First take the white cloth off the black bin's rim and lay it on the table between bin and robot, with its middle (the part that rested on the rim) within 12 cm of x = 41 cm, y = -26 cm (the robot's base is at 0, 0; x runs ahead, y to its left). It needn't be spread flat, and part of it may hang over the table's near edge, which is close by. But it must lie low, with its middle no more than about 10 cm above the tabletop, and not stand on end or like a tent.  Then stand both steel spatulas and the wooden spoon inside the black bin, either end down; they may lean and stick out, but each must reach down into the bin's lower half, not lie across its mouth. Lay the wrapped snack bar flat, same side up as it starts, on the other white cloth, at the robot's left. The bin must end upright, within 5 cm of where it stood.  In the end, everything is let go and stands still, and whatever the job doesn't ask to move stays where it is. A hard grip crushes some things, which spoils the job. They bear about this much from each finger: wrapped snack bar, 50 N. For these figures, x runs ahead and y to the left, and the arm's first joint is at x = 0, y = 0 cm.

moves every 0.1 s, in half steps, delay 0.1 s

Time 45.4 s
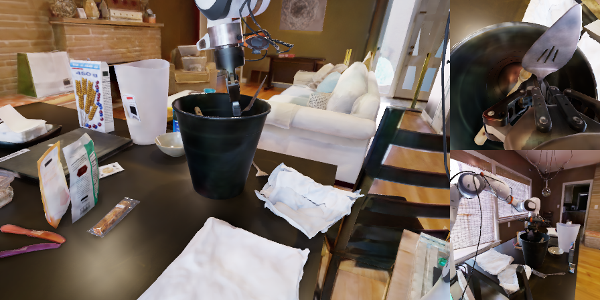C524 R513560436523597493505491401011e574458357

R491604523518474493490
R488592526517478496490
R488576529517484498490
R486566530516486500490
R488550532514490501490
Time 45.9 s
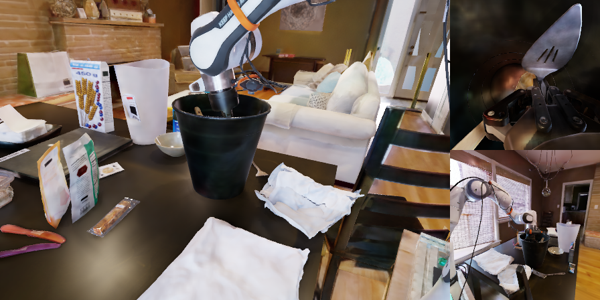C524 R513583434528596498517493402011e568462359

R489540533514492501490
R489518533514494501520
R487500534513494502520
R486486533514496504520
R486480533514496504511
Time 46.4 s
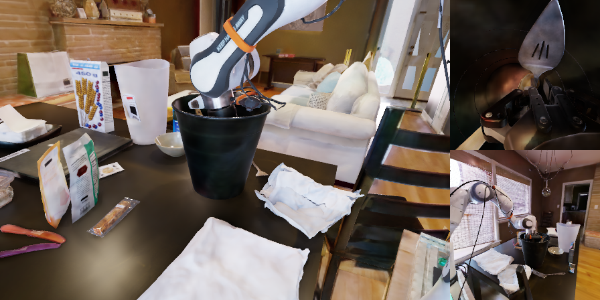C524 R513591434529596500519494402029e565465361

R488478532513496502500
R489478530513496502500
R490480525510498502500
R493482516507502502500
R497486508
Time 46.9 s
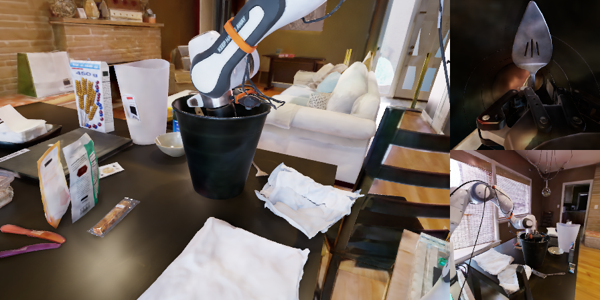C524 R512589438528596505522499402031e565465361

R500492503
hold
hold
R503504497
R503502497
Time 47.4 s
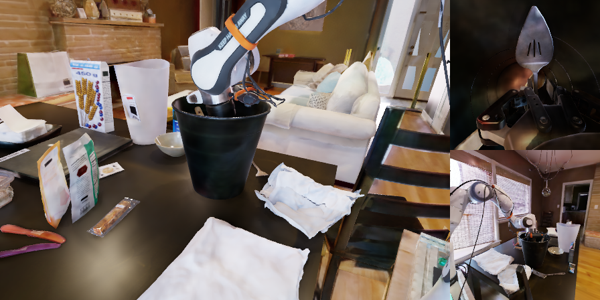C524 R511588438527596506520500402031e566464361

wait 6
R500476500
R500450503500500500500
R505408512504504502500
R510372521505506503500
R526342536511510507500
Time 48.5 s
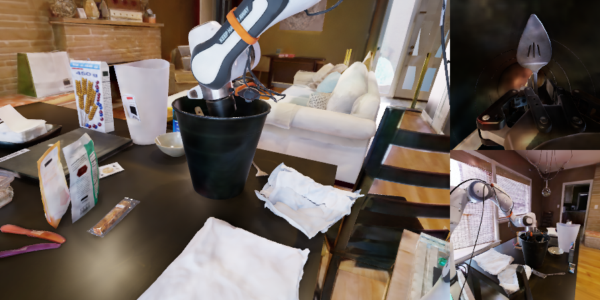C524 R511580440526596507519502402031e569462359

R542324549513516510500
R565324560519522516500
R581330567521528519500
R605354570526538525540
R624378570528544529540
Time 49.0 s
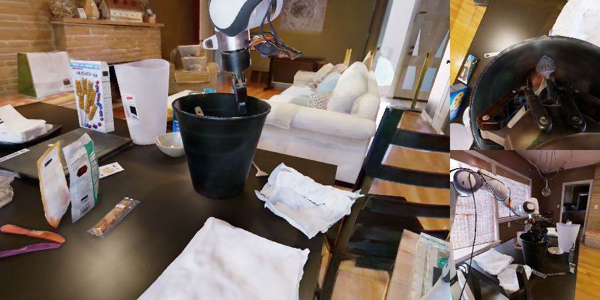C524 R521549452518597516504515401033e582453353

R641428566534556537540
R651468565538562544538
R648528547538568547528
R643570528536570548519
R619610506532566549510
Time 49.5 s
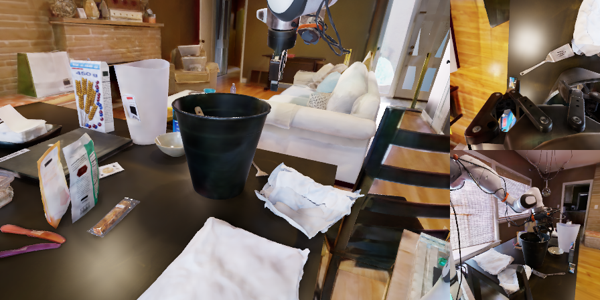C524 R549542467506594534460533415079e597447346

R598634492528564547500
R568652478520558548500
R547660472515552548500
R521656472507544544500
R502652475503536540500
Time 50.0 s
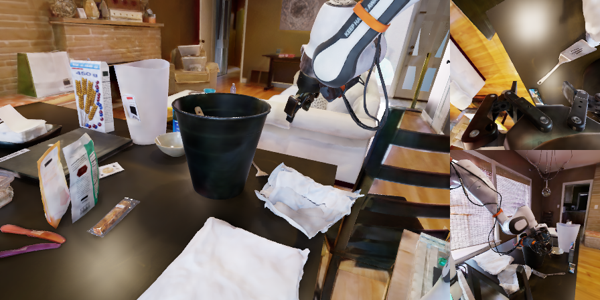C524 R562569462493589545424525440080e601448348

R486624483497526534500
R483582496498518525500
R479566500495512522500
R469554500492510525500
R456556495488508529500
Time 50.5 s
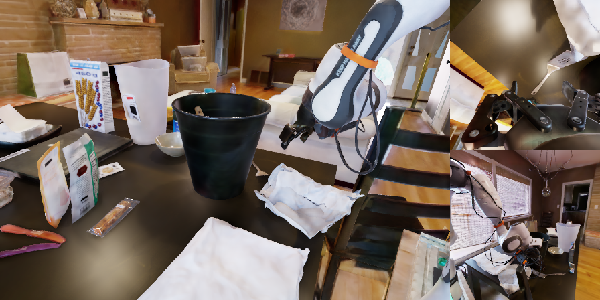C524 R558587457483589543415509448080e598452360

R445550494485506529500
R439544497484502527500
R437538509484500524500
R438538517484498521500
R457530521487500516500
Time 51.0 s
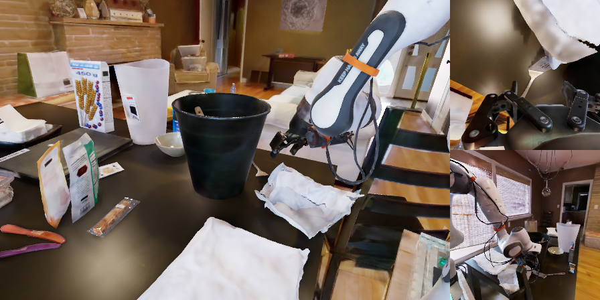C524 R548594452470589534415492448080e606456369

R474524522492500509500
R490516522495502504500
R496510520
R499506517
R500506516
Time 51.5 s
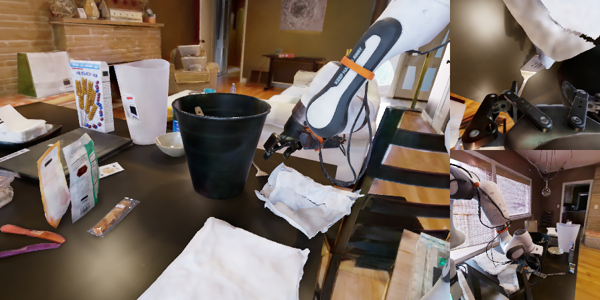C524 R545596453467589532415487449080e609460374

R500508513
R501508510
R500506506
R503504503
R503502500
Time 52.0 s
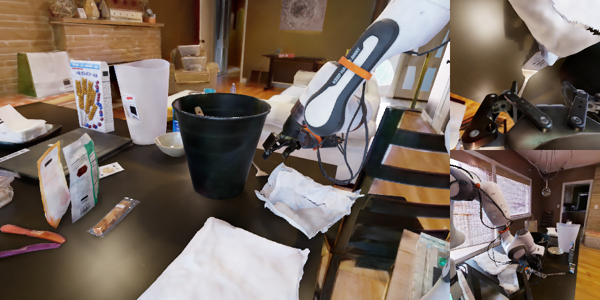C524 R544597455467589531415486449080e609461375

hold
hold
hold
hold
R494516505497498500495
R485536510493498498495
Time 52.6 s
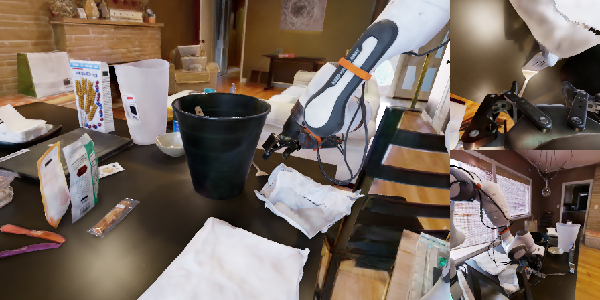C524 R544598455467589531415486449079e608462377

R477560517492498497500
R470578520492498497500
R472582519493498498500
R475580516
R482566516
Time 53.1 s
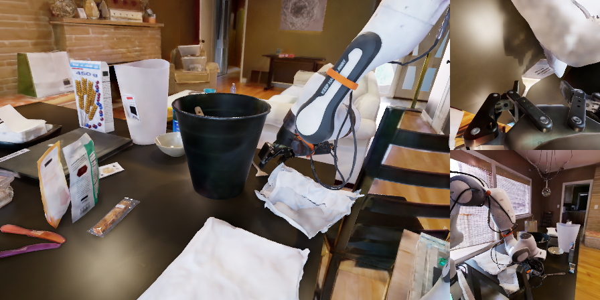C524 R541609456470592526415487448075e604467382

R486554517
R489534515
R490518513502500506500
R492506509502500506500
R494500508504500505500
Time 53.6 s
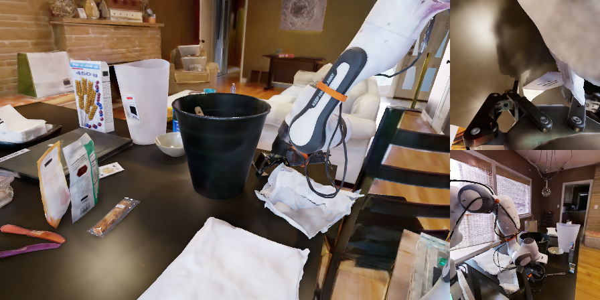C524 R540616457471593524415487448075e601472388

R494500505504500505500
R495500504504500505500
R494500502
hold
hold
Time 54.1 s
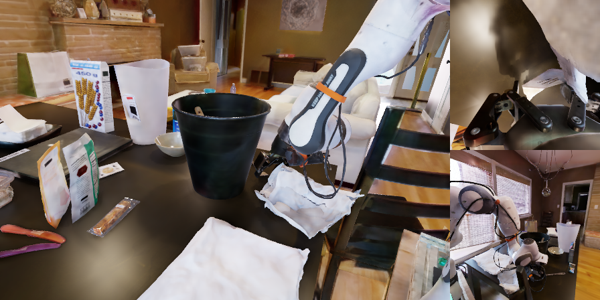C524 R539615458469592525415486448075e601473388

hold
hold
hold
hold
hold
